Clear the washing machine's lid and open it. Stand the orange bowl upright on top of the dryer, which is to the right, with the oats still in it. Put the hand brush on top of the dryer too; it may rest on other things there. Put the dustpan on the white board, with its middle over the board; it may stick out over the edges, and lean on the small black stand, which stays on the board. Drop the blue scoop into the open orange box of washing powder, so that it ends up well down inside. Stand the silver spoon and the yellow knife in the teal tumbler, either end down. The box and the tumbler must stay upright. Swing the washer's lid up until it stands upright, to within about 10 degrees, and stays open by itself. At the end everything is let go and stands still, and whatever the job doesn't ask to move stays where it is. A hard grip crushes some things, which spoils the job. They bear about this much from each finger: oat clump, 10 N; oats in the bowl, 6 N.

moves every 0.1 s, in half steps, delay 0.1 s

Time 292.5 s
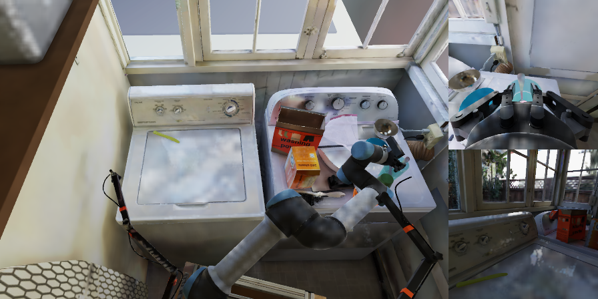C554 R697772428584552514517500401036

R423414517
R441438515
R463464511
R480484508
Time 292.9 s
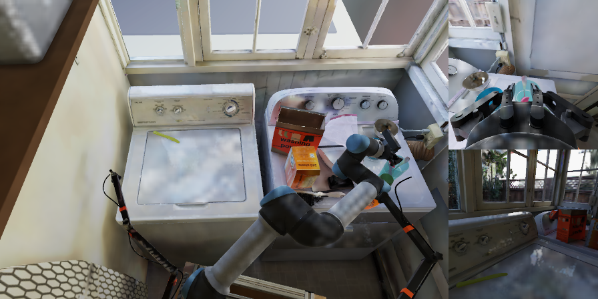C554 R689762430585552514517500401036

R490494506
R493498505
R495500504
R497502503
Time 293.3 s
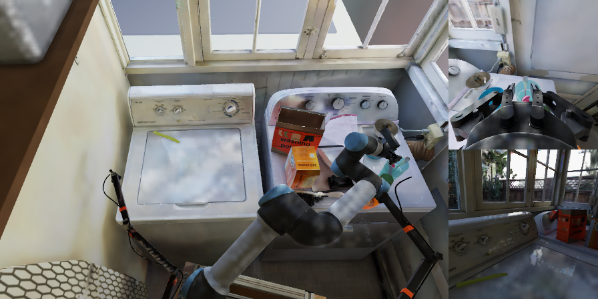C554 R688761430584552514517500401036

hold
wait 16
R483496507501500502500
R439484530503502507500
R368466557507502517500
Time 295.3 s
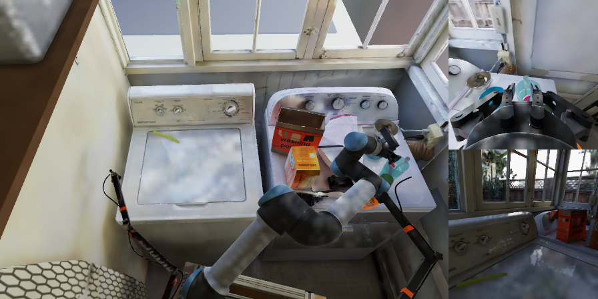C554 R687761431584552514517500401036

R283446583509504527500
R305448572507502523500
R243436574508504529500
R301450552507504521500
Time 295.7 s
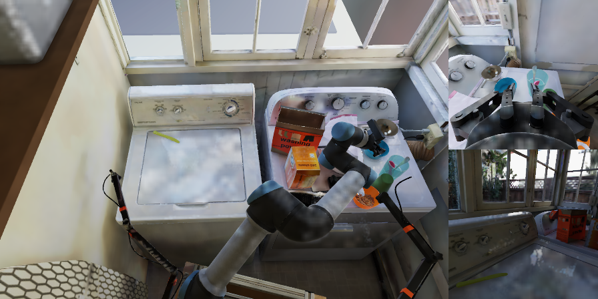C554 R668757439580558515515504401036

R236440546506506526500
R292454530504504520500
R229446519503506523500
R289456507501506517500
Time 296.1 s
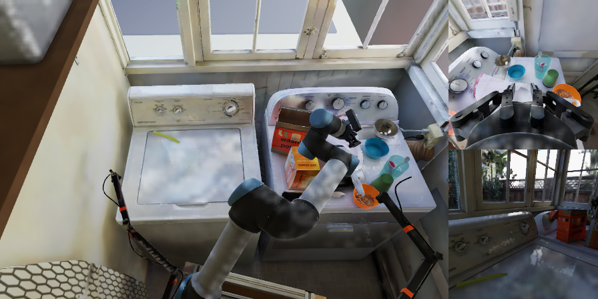C554 R641751445574566515513508401036

R234450490500508522500
R296462487500506515500
R255458467499508518500
R243460448496508517500
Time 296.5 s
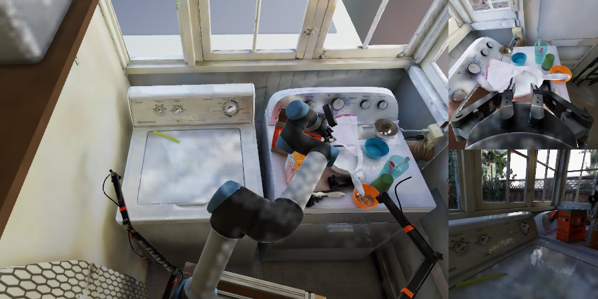C554 R613746446569572513509510401036

R293466453496506512500
R304470444496506512500
R348476452497506508500
R393484462498504505500
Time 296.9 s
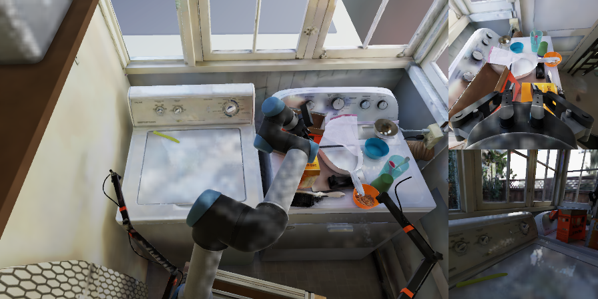C554 R585742440564576510505509401036

R431488474
R461492484
R478494489
R486494493
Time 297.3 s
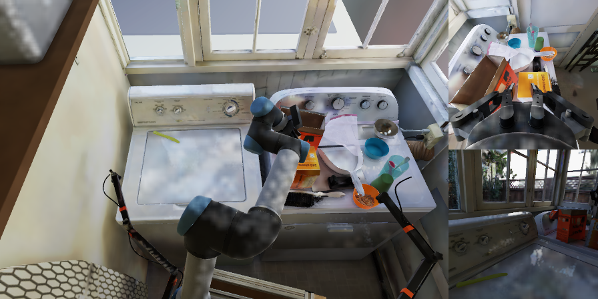C554 R578741437563577509504508400036

R490494496
R492496497
R495496498
hold
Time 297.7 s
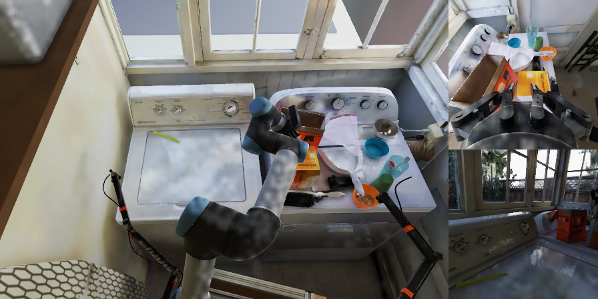C554 R577741437563577509504508400036

hold
hold
R494508511503500503500
R467524540508500510500
R423552581518500523500
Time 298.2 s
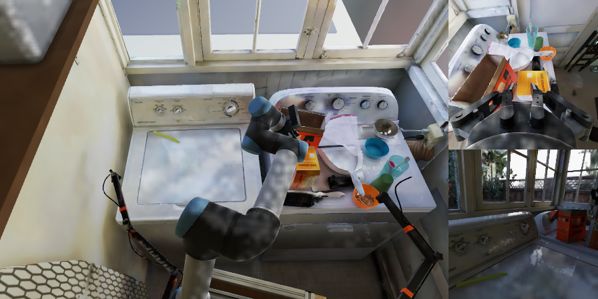C554 R576741437563577509504509400036

R366584631529502538500
R303614674535504555500
R330598648530504546500
R281616666531506559500
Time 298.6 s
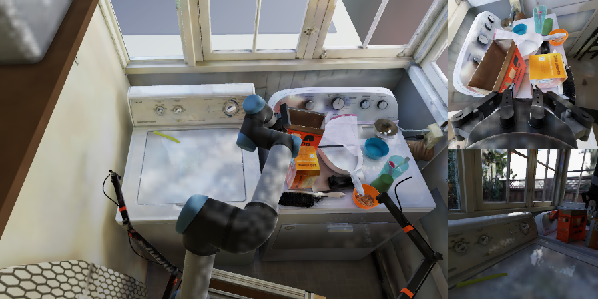C554 R562749450552583517502519402036

R331588621520504544500
R273610641522508558500
R323586605516506545500
R252608624517510562500
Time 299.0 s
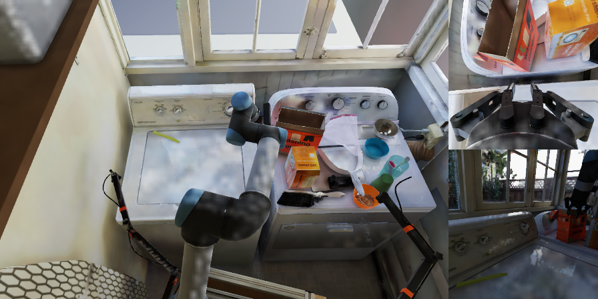C554 R535762469532591527493530405036

R307584593512508549500
R236604604510512565500
R294582576505510550500
R230598581501514565500
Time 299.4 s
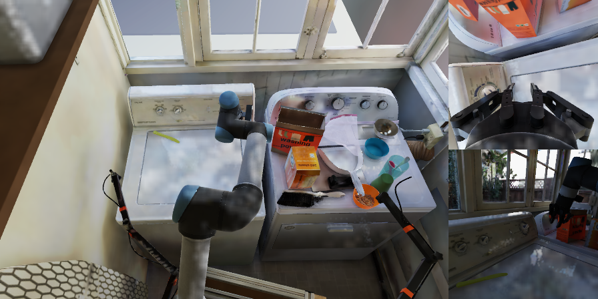C554 R512771479514594531483533407036

R290576558499510550500
R235590555493514561500
R295570539494510548500
R249580532487514557500
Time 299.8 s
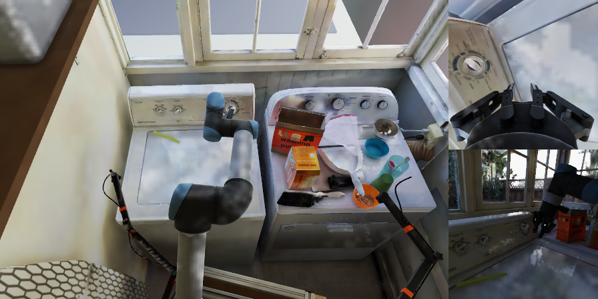C554 R480782488491595530470526408036

R228582521482514561500
R278568513484512550500
R275566504481512549500
R302556497481510543500
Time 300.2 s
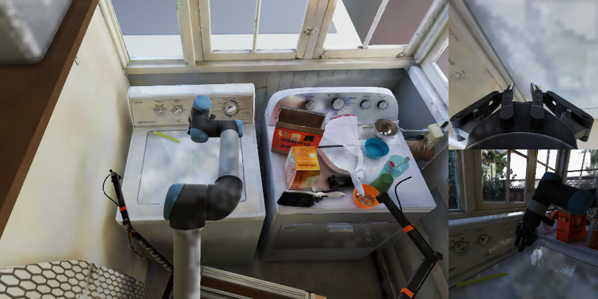C554 R451790490471592526461513409036

R338546495484508535500
R386534495487506525500
R431524496492504516500
R463516500495502509500
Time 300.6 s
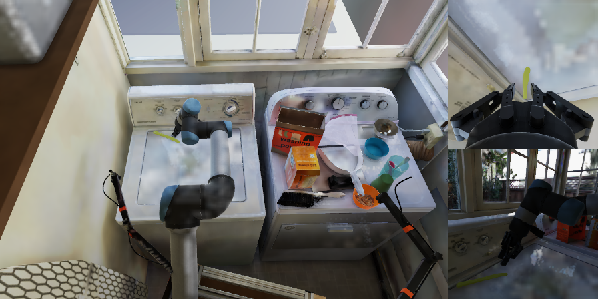C554 R433794490459589521457502410036

R483512501
R492510501
R496510502
R499508503
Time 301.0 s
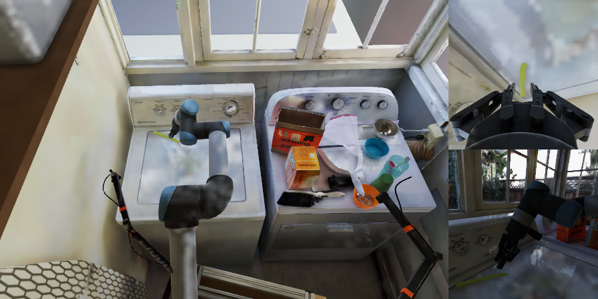C554 R431795489458588520456500410036

R499506503
R501504502
hold
hold
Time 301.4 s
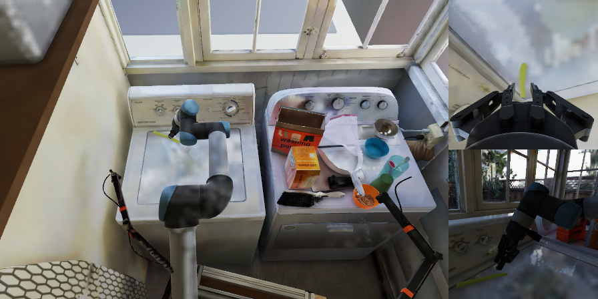C554 R430796490458588520456500410036

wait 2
R497518503
R490556506
R487576510
R488568507
R492550506
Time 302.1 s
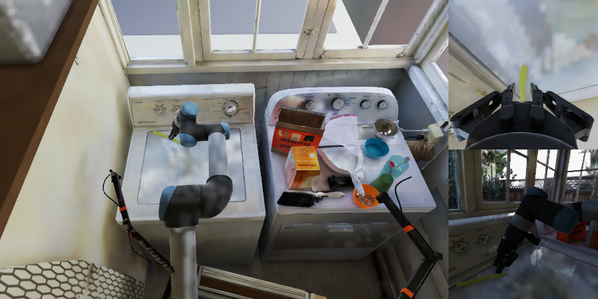C554 R430801490458588520456500410036

R494528502
R496516502
R498508501
R498504501
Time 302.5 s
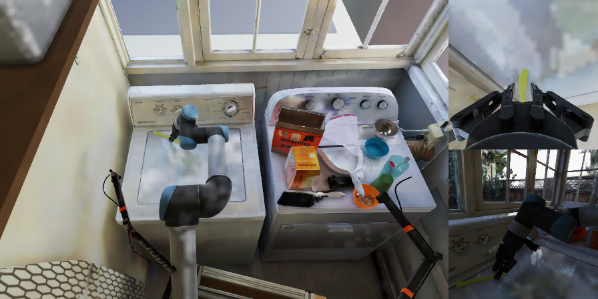C554 R429805491458588520456500410036

hold
hold
hold
hold
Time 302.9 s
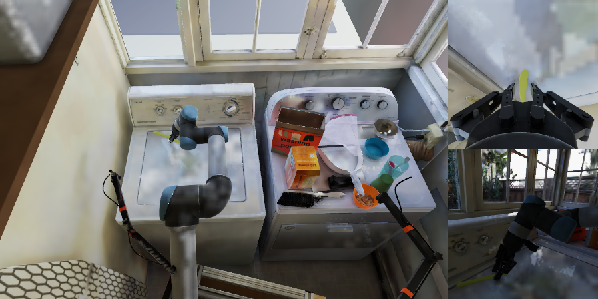C554 R429806491458588520456500410036

hold
R500498500500500500464
R502498499500500500464
R502500499500500500464
hold
